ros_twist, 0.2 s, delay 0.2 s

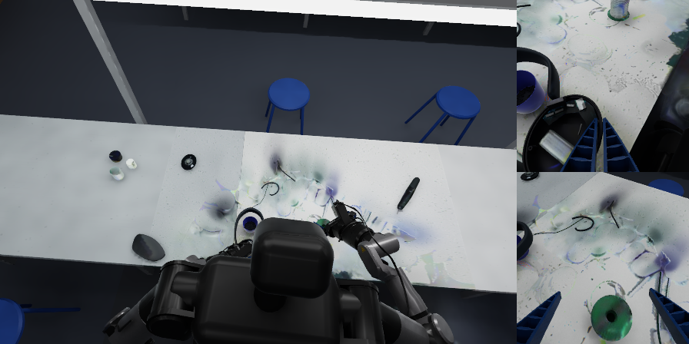R 381 -222 161, 59 45 -67, 61 -79 0, 100. L 222 52 74, 47 -61 -63, -78 -62 2, 6. Camera -90 28 1309, 49 3 -87, 10 -99 2

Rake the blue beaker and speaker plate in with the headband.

right_twist: {linear: {x: 0.000, y: 0.000, z: 0.000}, angular: {x: 0.00, y: 0.00, z: 0.00}}
right_gripper: {position: 0.101}
left_twist: {linear: {x: 0.145, y: 0.115, z: 0.009}, angular: {x: 0.02, y: -0.02, z: 0.25}}
left_gripper: {position: 0.000}
